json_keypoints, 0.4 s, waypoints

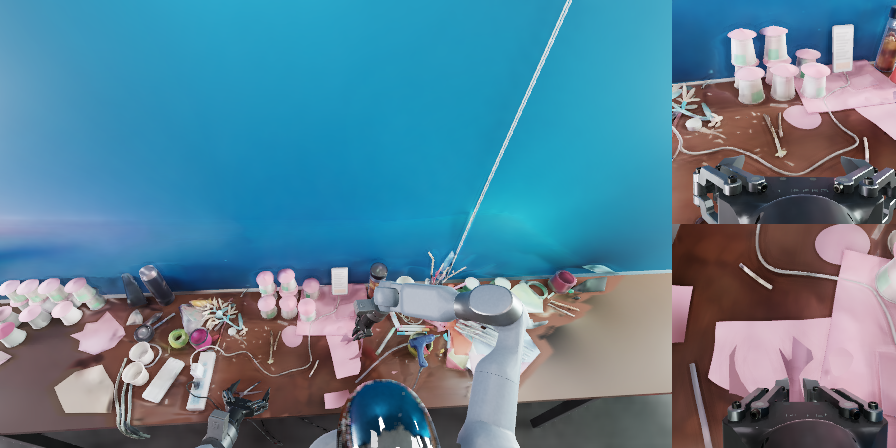R 476 -27 64, -5 35 -94, 99 17 1, 15. L 307 318 136, 80 -23 -55, -28 -96 0, 103. Camera -43 72 1250, 69 -4 -72, -5 -100 0
{"right": {"points": [482.5, -68.1, 176.6, 459.0, -29.5, 64.1, 493.8, -23.6, 64.4]}, "left": {"points": [210.9, 346.1, 202.0, 289.7, 258.9, 135.9, 324.1, 377.2, 135.6]}}

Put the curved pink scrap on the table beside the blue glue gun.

{"right": {"points": [397.1, -125.2, 209.1, 383.9, -84.3, 96.6, 404.1, -82.8, 96.6]}}
